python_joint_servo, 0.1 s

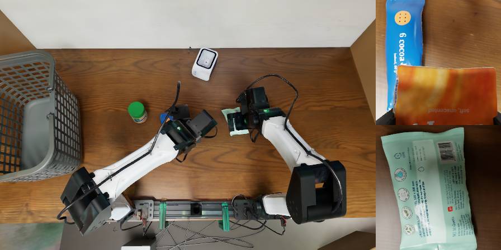R joints 8 90 55 -35 0 1, 334 -198 80, 35 5 -94, 15 -99 0, 97. L joints -50 91 70 -54 -22 -57, 265 36 148, 45 5 -89, 17 -99 3, 50. Camera 19 18 871, 35 0 -94, -1 -100 0
right.servo_j([0.140, 1.570, 0.957, -0.603, -0.008, 0.021])
right.gripper.move(0.097)
left.servo_j([-0.876, 1.582, 1.222, -0.937, -0.380, -0.988])
left.gripper.move(0.050)

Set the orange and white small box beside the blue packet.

left.servo_j([-0.936, 1.629, 1.174, -0.870, -0.412, -1.020])
left.gripper.move(0.046)
